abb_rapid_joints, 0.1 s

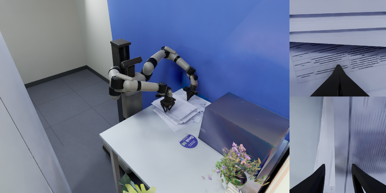R joints -101 27 -80 -102 4 -29 -75, 372 71 74, 0 0 -100, -6 100 0, 38. L joints -66 106 -69 -112 27 -11 -71, 344 352 28, 3 -43 -90, -100 -5 -1, 0. Torso joints 360. Base. Camera 1099 -742 933, -64 52 -56, 64 77 0
T_ROB_R: MoveAbsJ [-101.4,27.2,-79.9,-101.6,3.9,-28.5,-75.1], vmax, fine, tool0;
T_ROB_R: g_MoveTo 38.0;
T_ROB_L: MoveAbsJ [-65.8,105.6,-68.7,-111.7,26.9,-11.3,-70.7], vmax, fine, tool0;
T_ROB_L: g_MoveTo 0.0;
Set_torso [360.0];
Set_base [0.0,0.0,0.0];

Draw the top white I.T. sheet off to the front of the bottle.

T_ROB_R: MoveAbsJ [-101.3,27.1,-80.0,-101.7,3.7,-28.3,-75.0], vmax, fine, tool0;
T_ROB_R: g_MoveTo 38.2;
Set_base [0.0,-0.1,0.0];
